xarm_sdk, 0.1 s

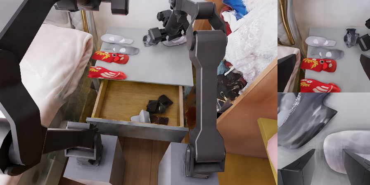R 547 -60 347, 31 16 -94, 45 -89 -1, 34. L 349 160 611, 75 -1 -66, -1 -100 0, 86. Camera -108 0 879, 55 6 -84, 11 -99 0
right.set_servo_cartesian([547.2, -60.2, 347.3, -179.7, -20.6, 26.9])
right.set_gripper_position(338)
left.set_servo_cartesian([349.2, 160.5, 611.2, 179.7, -48.8, 0.0])
left.set_gripper_position(849)

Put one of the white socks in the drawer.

right.set_servo_cartesian([548.6, -59.6, 343.1, -179.9, -20.6, 26.7])
right.set_gripper_position(315)
left.set_servo_cartesian([349.2, 160.5, 611.3, 179.7, -48.9, -0.1])
left.set_gripper_position(850)
